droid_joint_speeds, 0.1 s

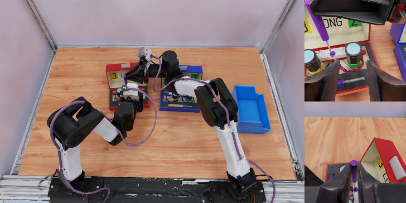R joints 31 136 94 44 -58 1, 433 125 155, 0 100 1, 100 0 2, 11. L joints -42 109 32 69 -34 -4, 384 97 81, 99 -11 -12, -11 -99 0, 42. Camera -184 -10 942, 53 3 -85, 3 -100 -2

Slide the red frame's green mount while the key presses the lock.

[0.00, 0.01, -0.01, 0.01, 0.00, 0.00, 1.00, 0.00, 0.00, 0.00, 0.00, 0.00, 0.00, 0.55]
